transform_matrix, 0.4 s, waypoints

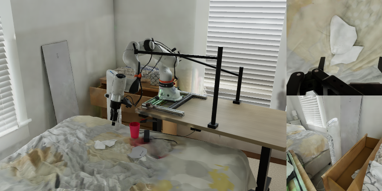R 0 750 242, 13 17 -98, -73 68 2, 89. Camera -1172 2116 1073, 52 -78 -33, -83 -56 0
matrix: -0.672 -0.729 0.127 0.000 -0.710 0.684 0.167 0.750 -0.209 0.022 -0.978 0.242; gripper: 0.089

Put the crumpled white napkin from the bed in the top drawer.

matrix: -0.678 -0.723 0.135 0.013 -0.708 0.691 0.147 0.761 -0.199 0.004 -0.980 0.226
